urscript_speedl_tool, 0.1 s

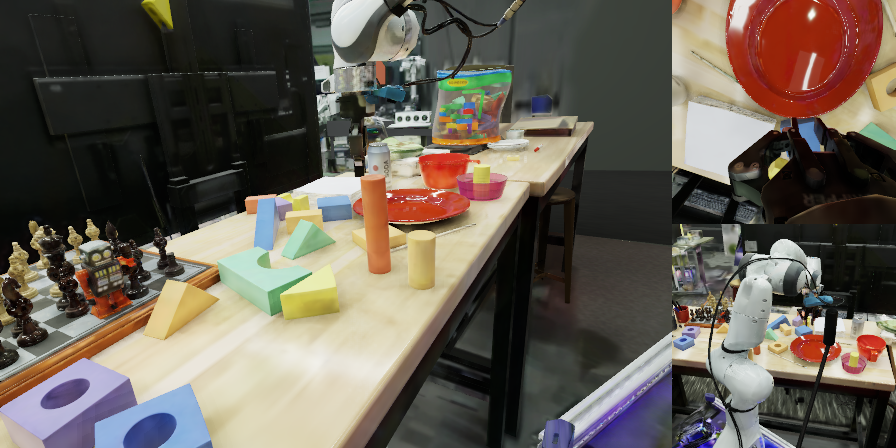R 41 170 857, 0 100 1, -15 1 -99, 29. Camera 275, -3 32 95, 100 8 0

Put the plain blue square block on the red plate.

speedl(in_tool([-0.150, 0.006, 0.091, -0.04, -0.01, -0.46]), a=5)
rq_move(53)
